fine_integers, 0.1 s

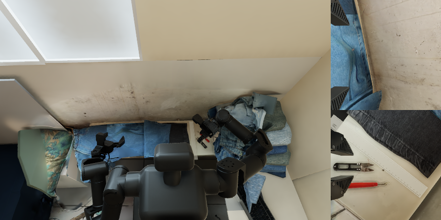R 352 -260 67, 4 2 -100, 60 -80 1, 41. L 381 344 141, 80 -21 -57, -26 -97 1, 108. Camera -134 41 1251, 53 -3 -84, -4 -100 1
35166,-25993,6715,-29710,-9890,-725,4069,38118,34374,14123,26523,-3402,13971,10780

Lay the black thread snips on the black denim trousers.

34799,-26475,6556,-29699,-10254,-96,3974,38118,34374,14123,26523,-3402,13971,10780
